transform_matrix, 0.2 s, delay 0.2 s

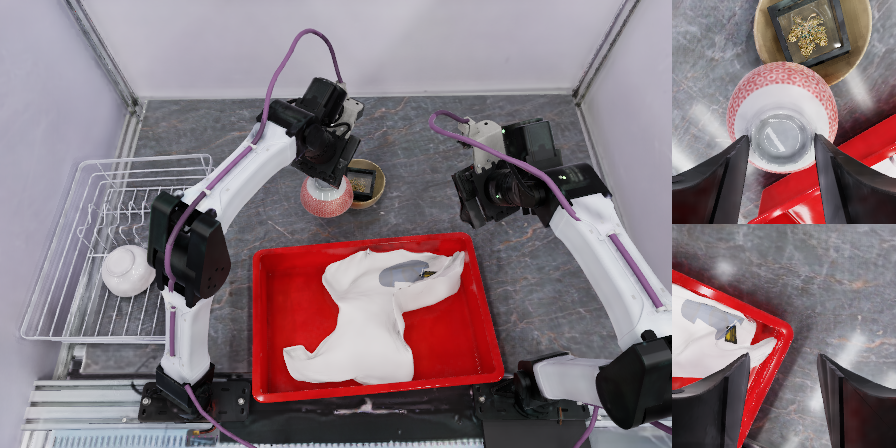R 299 -212 199, 52 30 -80, 50 -87 0, 56. L 405 59 150, 38 -23 -89, -51 -86 0, 49. Camera -152 15 957, 48 3 -87, 0 -100 -3
right matrix: 0.696 0.496 0.519 0.299 0.396 -0.868 0.299 -0.212 0.599 -0.003 -0.801 0.199; gripper: 0.056
left matrix: 0.770 -0.512 0.381 0.405 -0.456 -0.859 -0.232 0.059 0.446 0.005 -0.895 0.150; gripper: 0.049

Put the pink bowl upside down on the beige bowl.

right matrix: 0.696 0.497 0.519 0.299 0.396 -0.868 0.299 -0.211 0.599 -0.003 -0.801 0.199; gripper: 0.057
left matrix: 0.738 -0.500 0.453 0.431 -0.426 -0.866 -0.261 0.029 0.523 0.000 -0.852 0.163; gripper: 0.007
